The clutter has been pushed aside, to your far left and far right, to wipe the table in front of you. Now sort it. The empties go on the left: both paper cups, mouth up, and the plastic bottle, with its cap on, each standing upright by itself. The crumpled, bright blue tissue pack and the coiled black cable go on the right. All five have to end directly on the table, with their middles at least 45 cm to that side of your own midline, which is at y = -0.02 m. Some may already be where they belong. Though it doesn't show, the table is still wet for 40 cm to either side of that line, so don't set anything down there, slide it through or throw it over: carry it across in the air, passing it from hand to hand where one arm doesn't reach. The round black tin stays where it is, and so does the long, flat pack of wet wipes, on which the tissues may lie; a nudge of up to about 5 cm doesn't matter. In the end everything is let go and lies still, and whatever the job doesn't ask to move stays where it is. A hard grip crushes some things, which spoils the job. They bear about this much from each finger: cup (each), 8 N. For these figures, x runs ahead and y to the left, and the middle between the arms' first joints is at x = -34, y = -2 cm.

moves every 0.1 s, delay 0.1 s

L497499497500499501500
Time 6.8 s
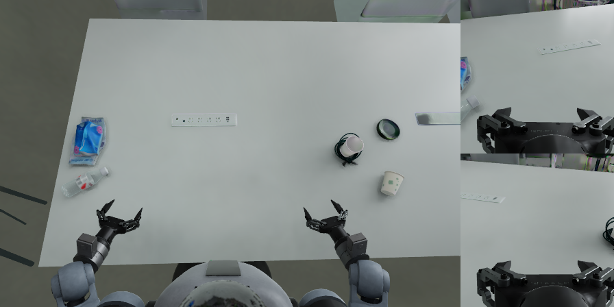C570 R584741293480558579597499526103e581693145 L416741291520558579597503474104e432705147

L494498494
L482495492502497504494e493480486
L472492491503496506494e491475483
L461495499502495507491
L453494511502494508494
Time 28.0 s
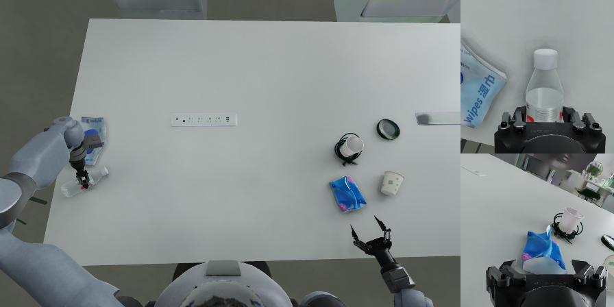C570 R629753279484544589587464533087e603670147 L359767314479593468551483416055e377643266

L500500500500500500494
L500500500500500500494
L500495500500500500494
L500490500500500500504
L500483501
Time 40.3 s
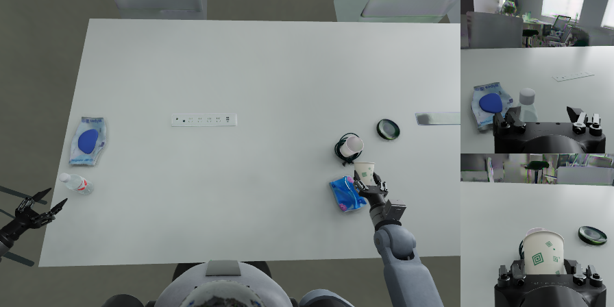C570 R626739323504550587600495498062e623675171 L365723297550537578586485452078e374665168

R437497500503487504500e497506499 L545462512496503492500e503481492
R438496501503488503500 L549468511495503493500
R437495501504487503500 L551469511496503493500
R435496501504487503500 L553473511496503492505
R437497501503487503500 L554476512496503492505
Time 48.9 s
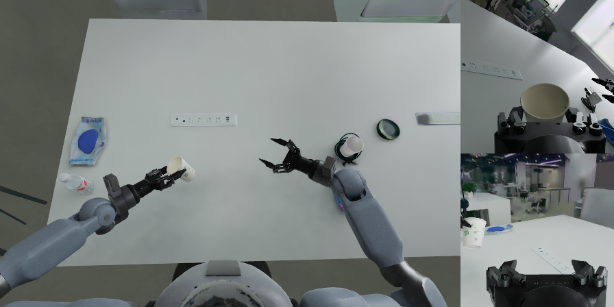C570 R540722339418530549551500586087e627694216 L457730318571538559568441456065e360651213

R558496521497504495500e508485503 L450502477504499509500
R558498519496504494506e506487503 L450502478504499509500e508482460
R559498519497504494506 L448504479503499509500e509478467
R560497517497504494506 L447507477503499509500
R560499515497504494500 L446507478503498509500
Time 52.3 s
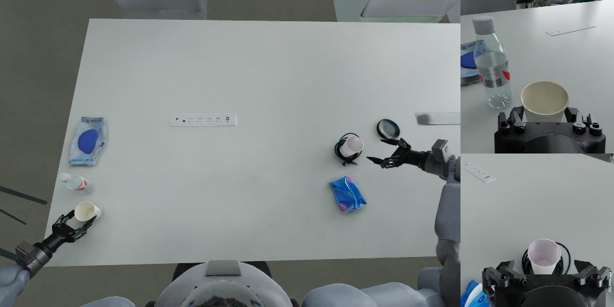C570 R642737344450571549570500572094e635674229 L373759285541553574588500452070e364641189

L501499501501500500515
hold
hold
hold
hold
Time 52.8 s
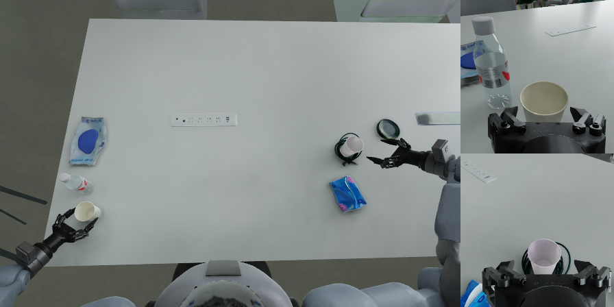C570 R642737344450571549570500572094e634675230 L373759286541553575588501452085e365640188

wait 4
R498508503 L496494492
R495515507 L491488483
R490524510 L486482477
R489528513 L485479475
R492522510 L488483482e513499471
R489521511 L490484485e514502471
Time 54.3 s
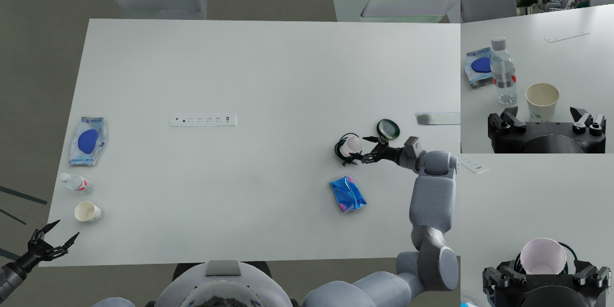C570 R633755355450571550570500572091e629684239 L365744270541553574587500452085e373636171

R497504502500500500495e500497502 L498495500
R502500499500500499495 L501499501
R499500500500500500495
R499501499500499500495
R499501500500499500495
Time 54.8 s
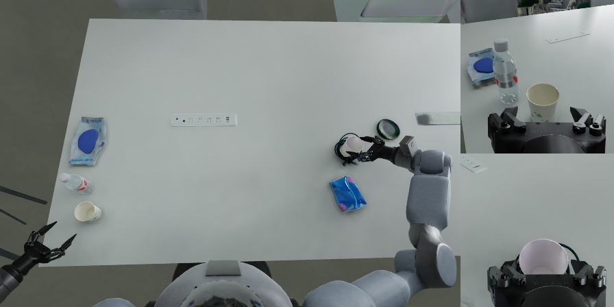C570 R632756355450571550570499572084e628685240 L364743270540553575588501452085e374637168

R500501500500500500495
R499501500500500500495
R499500500500500500495
R500499501500500500495
R500499500500500500495
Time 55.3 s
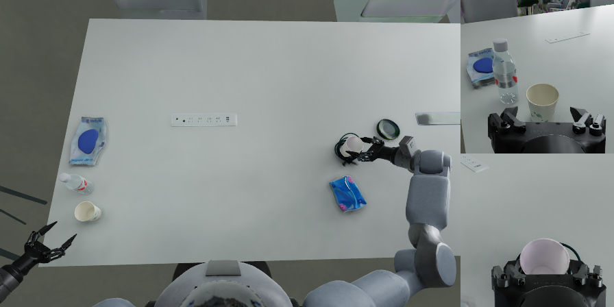C570 R632757355450571549570499572076e628685240 L364743270541553575588501452085e374637168

R500499500500500500495
R500500500500500500495
R501500500500500500495
R500500500500500500495
R500500500500500500495
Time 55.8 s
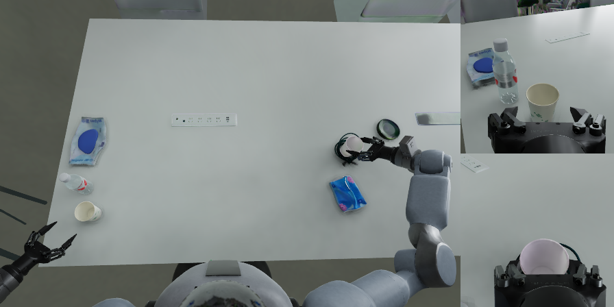C570 R632757355450571549570500572072e628684240 L364743270541553575588501452085e374637168

R500493500500500500509
R500486500
R500476500
R500473501 Le504508493
R499474501 Le504510491
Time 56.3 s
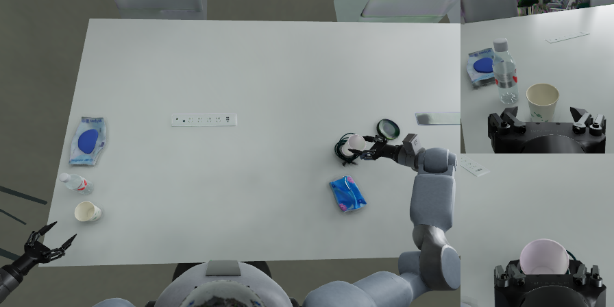C570 R633750355450571549570500572072e630682238 L364743270541553574588501452085e374638167

R499484502
R499487501
R499487501
R500486501
R500488501 Le504510493
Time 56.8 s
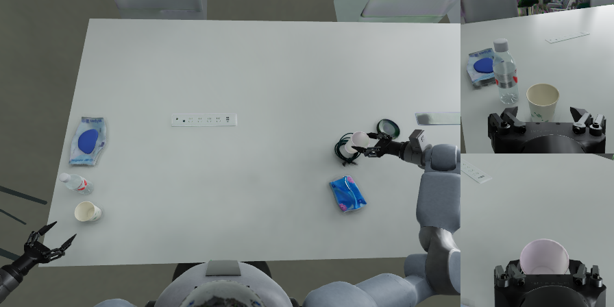C570 R632743355450571549570500572072e631679237 L364743270541552575588501452085e375640165

R500490501 Le505510492
R500490501e503491500
R499491501e503491500
R501494500
R499495500
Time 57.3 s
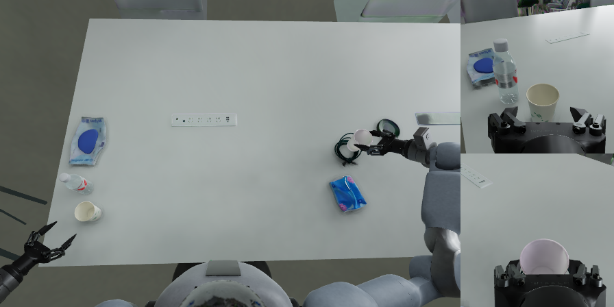C570 R632739355450571550570499572072e633676236 L364743270540552575588501452085e376642164

R500496500
R500498500 Le503506496
Le502506496
hold
hold
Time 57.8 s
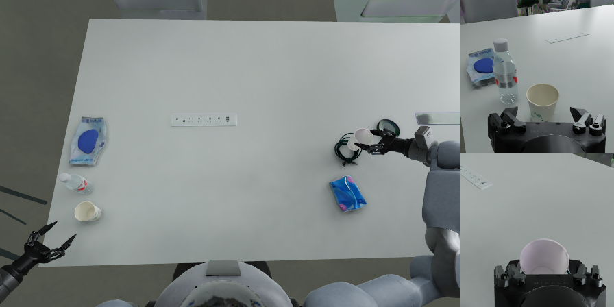C570 R632738356450571550570499572072e633676236 L364743270540552575588501452085e377643163

hold
R490495499500498501500 L507497505499503500500
R481491498500496501500 L514493511499506501500
R466486497501493501500 L523488520500509502500
R457484496502491501500 L530487524500511502500
R448484496502490501500 L536485529500512502500
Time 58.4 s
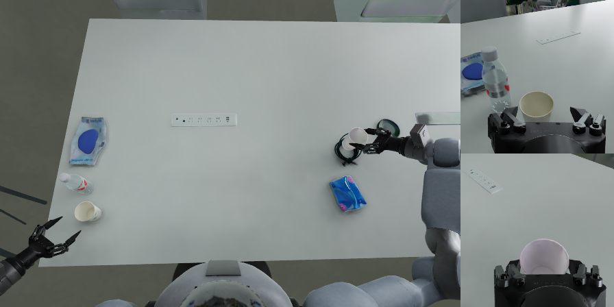C570 R621734354445570545563500577072e633675235 L372740276547555569582502443085e375642165

R445484496502490502500 L538485530500512502500
R442486495503490502500 L539485531501511502500
R442488495503491501500 L539486531500511502500
R441491494502491501500 L540487531500511502500e487496522
R440490495502491502500 L540488532500511502500e486497525
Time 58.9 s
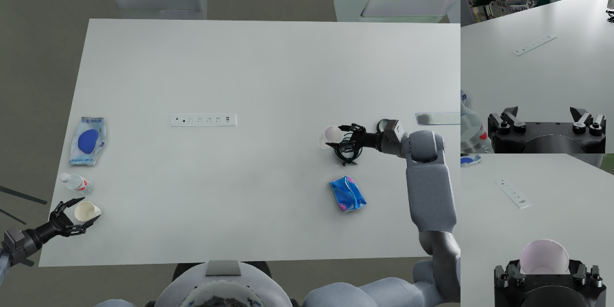C570 R593728353437567538551499586072e633676234 L391733290557557559569505428085e370642174

R440493495502492502500 L540490530500510502500
R440494495502492501500 L539489530500510502500
R440496493501491501500 L539489530500509502500
R440496494501491501500 L539489532501509502500
R441496495502492501500 L539490531501510502500
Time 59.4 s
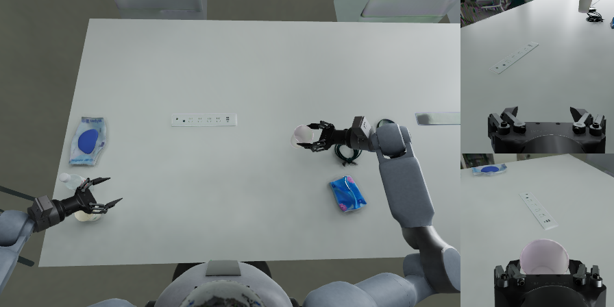C570 R564726351430565530538498592072e630681239 L411729305564560548556506417085e364645188

R441496494502492502500 L539490531501510502500
R441497493502492502500 L538490531500509502500
R441498494502492501500 L538491531500509502500
R442498494502492501500 L537492531501510502500
R442498495501492501500 L536493531501509503500
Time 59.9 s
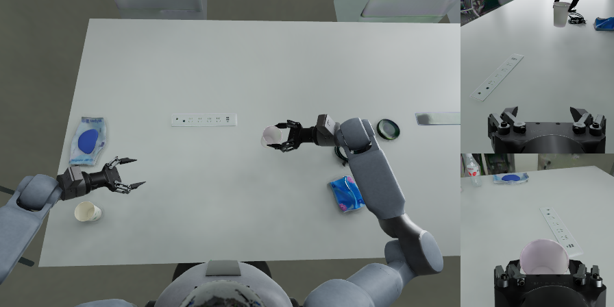C570 R534725350425563522526496597072e622689249 L432726319570562536540507409085e361650209

R442499494501492501500e475518523 L536493532500509503500
R441498494502492502500e473517523 L537493532500509502500
R442498494502492502500 L536494532501509502500
R443498495502491501500 L535495531501510502500e509519550
R443498495502491502500 L536496531500510503500e513522553
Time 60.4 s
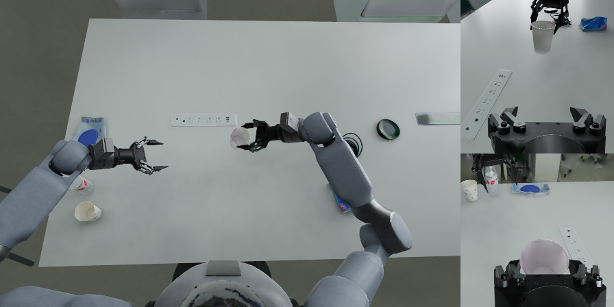C570 R505725348422561512511494599072e610696262 L453723333572565523523509403085e363656234

R444499495501490502500 L537499531499510502500
R453499496501491501500 L532499527500509502500
R460498498501493501500 L524498524501507502500
R473499499501495501500 L515499517500505502500
R480499498501495501500 L512500513500504501500
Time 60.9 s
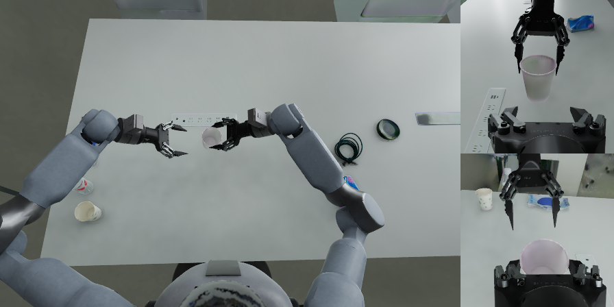C570 R482724346419559502497492600072e597698273 L469723343573567511507508401085e371662255

R491500501 L504500508
R496500501 L500499504
L498499502
L498499501
hold
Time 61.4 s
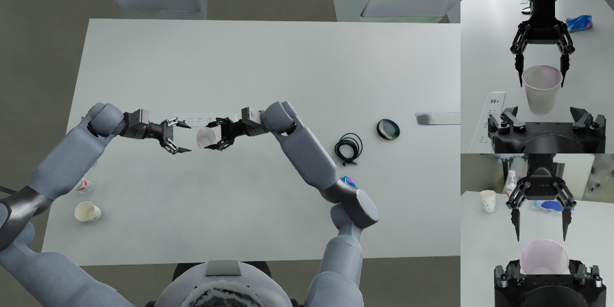C570 R480724346419558501495492600072e594698275 L470723345573568510506509401085e374662259

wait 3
L505504501
L509509503501500499500
L516515503
L518518503
L514512501
L510510501
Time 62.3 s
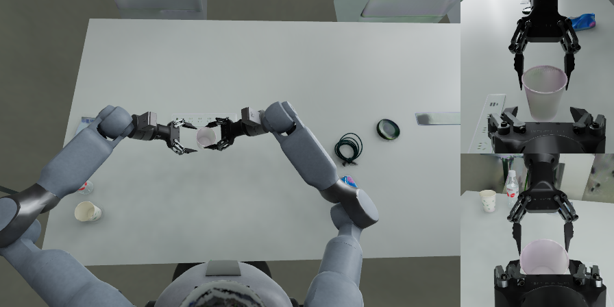C570 R480724346419558501495492600072e594698275 L477729347574567510505509401085e376665262

L509510502
L511510501
L509508501
L506506501
L505505500500500499495
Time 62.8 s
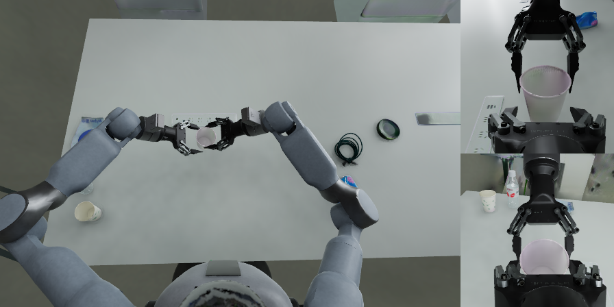C570 R480724346419558501495492600072e594698275 L481732347574567510505510401085e378666264

L505505501500500499495
L506505501500500500495
L506504501500500500495
L505505500500500500495
L504505499500500500495
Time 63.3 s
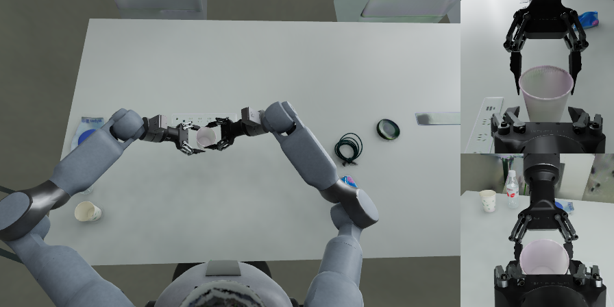C570 R480724346419558501495492600072e594698275 L483734348574566511506510401077e378667265

L503503499500500500495
L502501499500500500495
L502501499500500500495
L502501499499500500495e501505500
L502501499499500500495
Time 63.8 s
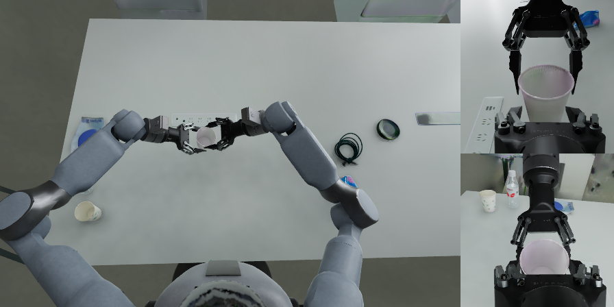C570 R480724346419558501495492600072e594698275 L483735348574567511506510401070e379668265

L502499500500500499495
L500499501500500500495
L500500500500500500495
L499500500500500500495
L500500501500500500495
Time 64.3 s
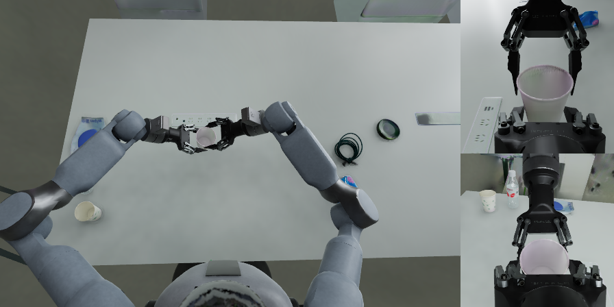C570 R480724346419558501495492600072e594698275 L483735348574566511506510401062e379669265

L500500500500500500495
L500500500500500500495
L500500500500500500495
L500500500500500500495
L500500500500500500495
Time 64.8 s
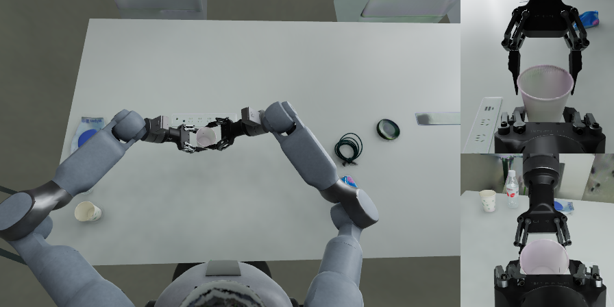C570 R480724346419558501495492600072e594698275 L483735348574566511506510401058e379669265

L500500500500500500509
hold
hold
hold
R500500500500500500520
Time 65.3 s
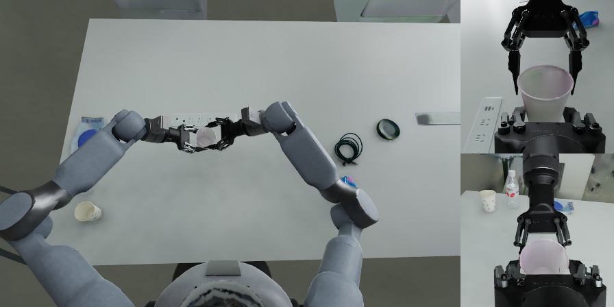C570 R480724346419558501495492600072e594698275 L483735348574566511506510401058e379669265

R500500500500500500520
R500500500500500500515
hold
hold
hold
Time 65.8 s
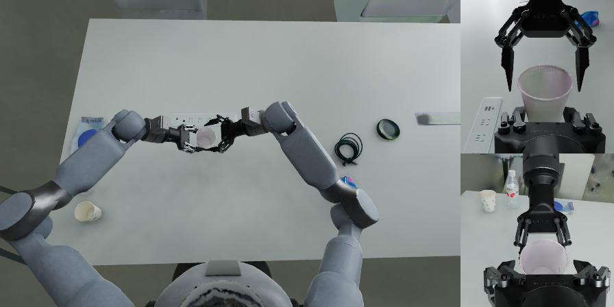C570 R480724346419558501495492600092e596697275 L483735348574566511506510401058e379669265

hold
R510493500
R520486501
R532476503
R538470503
R536471504 L495498491500498500500
R530475503e522480496 L490495482500496500500
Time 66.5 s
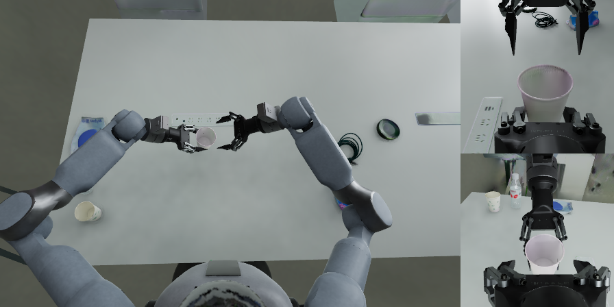C570 R494714346419559500494492600092e602692273 L483735347574567512507510401058e376668261

R522481502e518481497 L483491469500493499500
R517489502 L482489460501492498500
R508496499 L477489452501491498500
R503499499 L476488449500491498500
Re506490500 L473489448500490498500
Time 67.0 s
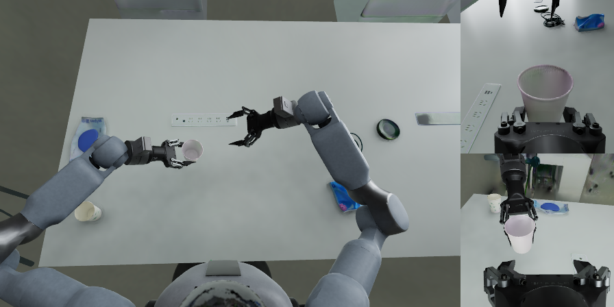C570 R501709346419559501495492600092e608687271 L469730329572565525524510404058e365661237

Re507488501 L473490450500490498500e488475429
R502500501 L471491451500490498500
L470492452501489498500
L467494454501489498500
L467496453500489498500
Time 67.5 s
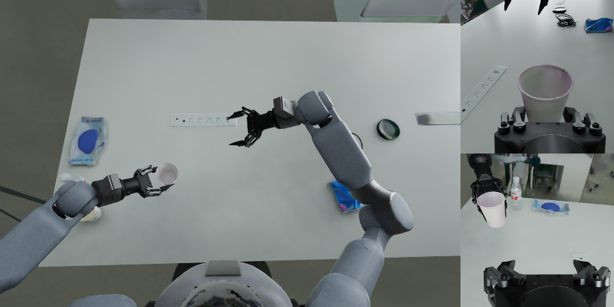C570 R501709346419559500495492600092e610684271 L450726307567562541544511411058e362644203

Re506489501 L464497457500489498500
Re506488501 L463498457499489498500
R502501501 L460500460499488498500e529451463
L459500461500487498500e531452471
L457504462500487498500
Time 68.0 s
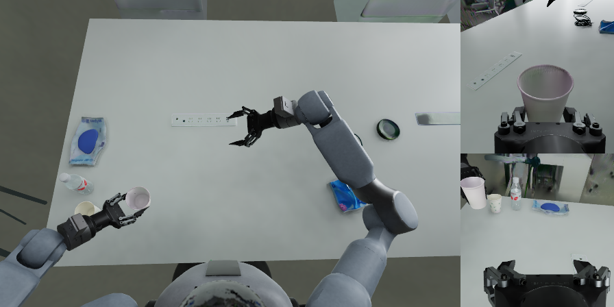C570 R501708346419559501495492600092e611682271 L429724287559560554562510422058e373623179

L455505464500487498500
L451507466500486498500
Re504491500 L450507468500485498500
Re505491500 L448510470500485498500
L447511472500485499500
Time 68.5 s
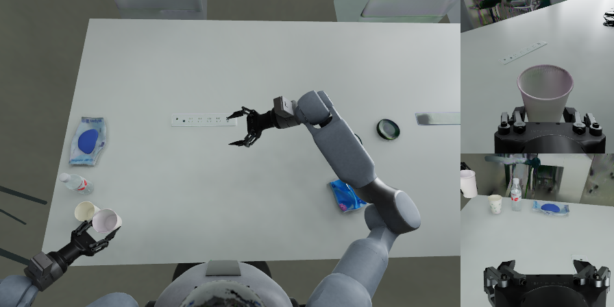C570 R501708346419559501495492600092e611680272 L405727271547557568579507439058e383612169

L446514475500485499500
L445515477500484498500
L445519481500484498500e501520484
L445521484500484498500e500527481
L445524492501483498500
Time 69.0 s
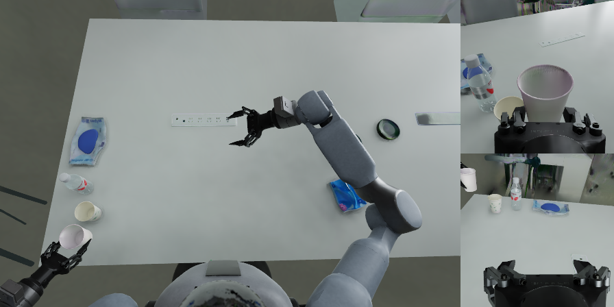C570 R501708346419558501495492600092e612679272 L378735262529555578593504464058e383617165

L446528495501483499500
Re503493500 L450531502501483499500e489535495
Re503493500 L451534506501483498500e490539495
L458536515502483498500
L462539519501484498500
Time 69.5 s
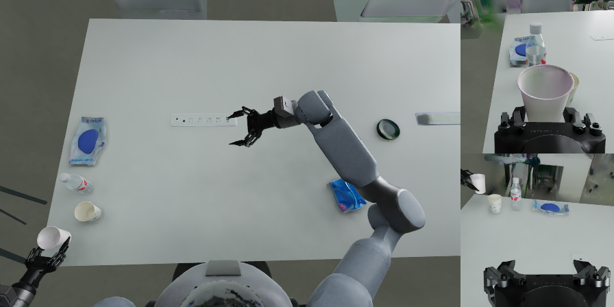C570 R501708346419559501495492600092e612678272 L353752265504553585600501494059e378633163

L480536512500491498500
L491532504e493529504
L496522499e501524495
L496512500
L498508499
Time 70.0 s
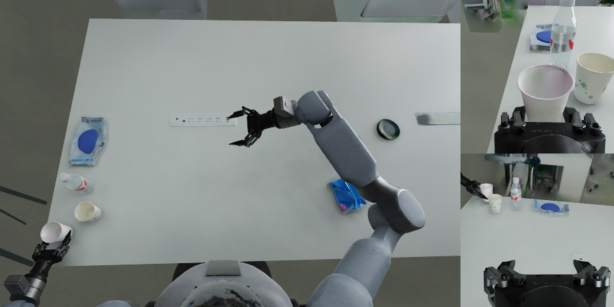C570 R501708346419558500495492600092e612678272 L348765268499553585600499502059e374646167

L499509499
L499505501e505511493
L499502501e506508491
hold
hold
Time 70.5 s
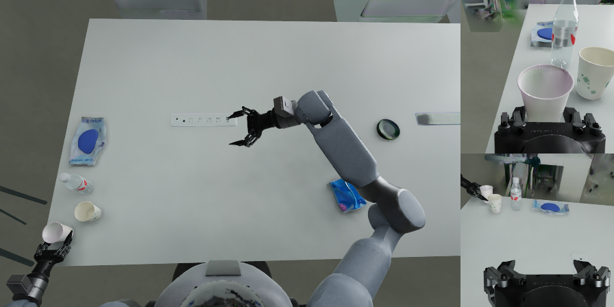C570 R501708346419558501495492600092e613678272 L348767268499553585600499502059e374649165

hold
hold
L500500499500500500520
L500500499500500500520
L500500499500500500515
hold
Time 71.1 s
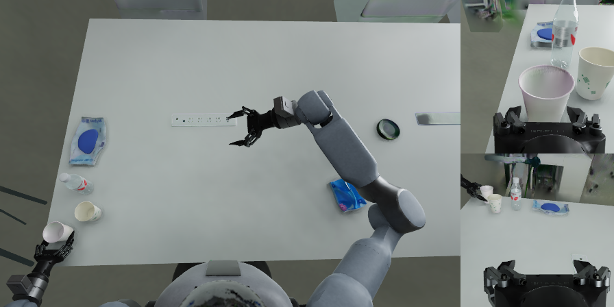C570 R501708346419558501495492600092e613678272 L348767268499553585600499502078e375649165

hold
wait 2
L500494491
L501488482
L501480473
L503475470e527485471
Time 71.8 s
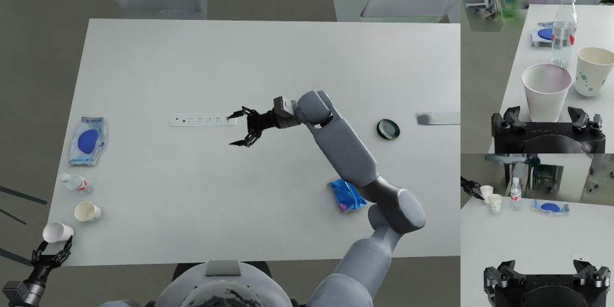C570 R501708346419558501495492600092e613678272 L348763261499553585600499502078e378646160

L502474472e528486471
L501474478
L502479487
L501485491
L501492497e509499492
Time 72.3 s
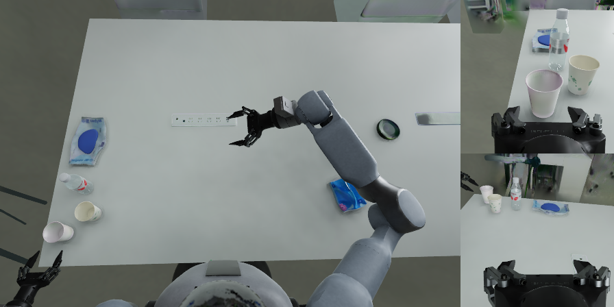C570 R501708346419558501495492600092e613678272 L348752250499553584600499502078e387639151

L500497500e506503494
L500498503
L501498503
L501499502
hold
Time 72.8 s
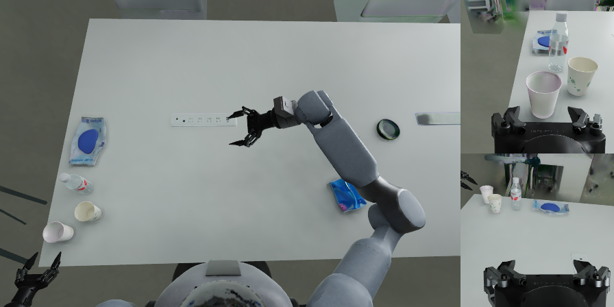C570 R501708346419558501495492600092e613678272 L348752250499553585600499502078e389639149

hold
hold
hold
hold
hold
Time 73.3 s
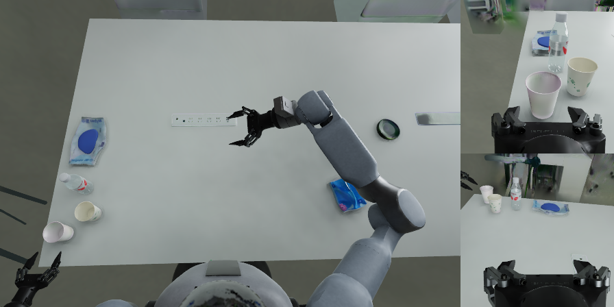C570 R501708346419558501495492600092e613678272 L348752250499553585600499502078e389639149

hold
hold
hold
hold
hold
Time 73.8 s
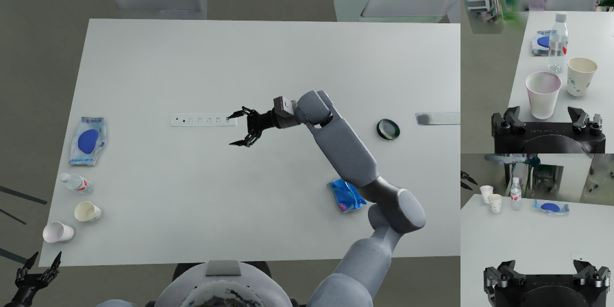C570 R501708346419558501495492600092e613678272 L348752250499553585600499502078e389639149

hold
hold
hold
hold
hold
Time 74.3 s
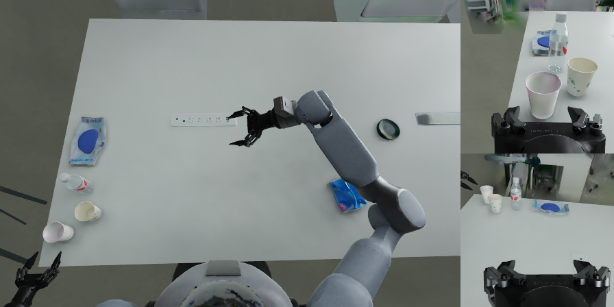C570 R501708346419558501495492600092e613678272 L348752250499553585600499502078e389639149

done
